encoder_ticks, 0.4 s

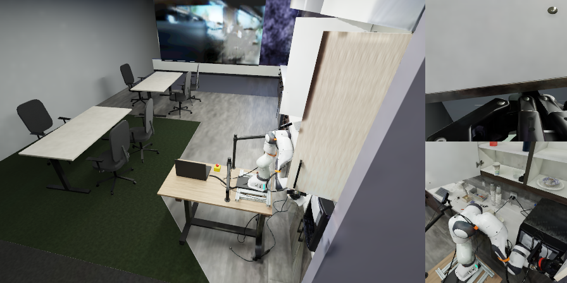R joints -34 3 -28 -138 -156 77 -14, 186 -602 606, -8 -66 75, -100 3 -8, 0. Camera -116 -1711 1646, -20 82 -54, 97 24 0
1656,2080,1726,480,274,2927,1887,0

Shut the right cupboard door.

1691,1829,1824,216,193,2861,1763,0
